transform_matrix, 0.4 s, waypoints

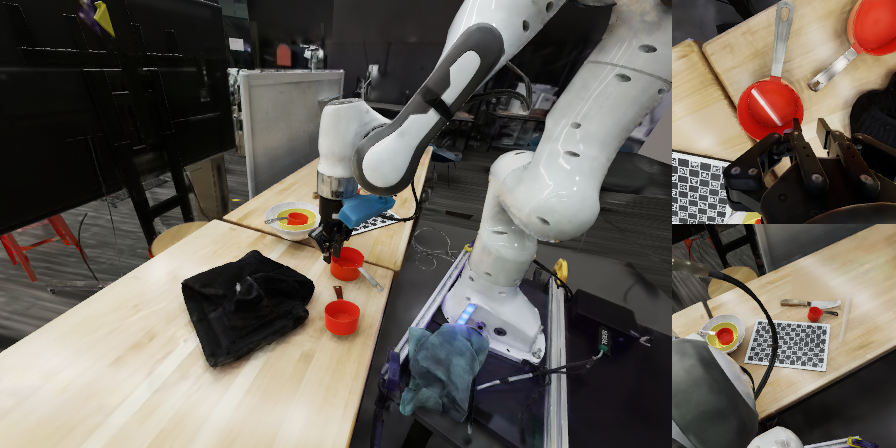R 323 164 69, -2 0 -100, 16 99 0, 27. Camera 32 588 474, 48 -71 -52, -80 -60 8
matrix: -0.987 0.157 -0.023 0.323 0.157 0.988 0.003 0.164 0.023 -0.001 -1.000 0.069; gripper: 0.027

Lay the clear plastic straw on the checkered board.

matrix: -0.971 0.236 -0.025 0.363 0.236 0.972 -0.005 0.008 0.024 -0.010 -1.000 0.101; gripper: 0.026
